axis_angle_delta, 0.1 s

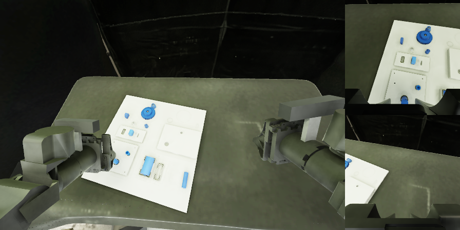R 332 -248 159, 78 12 -62, 16 -99 1, 30. L 313 211 92, 66 -4 -75, -7 -100 -1, 49. Camera 189 -28 543, 51 5 -86, 1 -100 -5

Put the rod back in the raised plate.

right position: 0.0 0.0 0.0; rotation: 0.28 0.95 -0.17 0.1; gripper: 3.0
left position: -0.7 -0.1 -2.4; rotation: 0.01 0.70 -0.72 5.0; gripper: 4.9
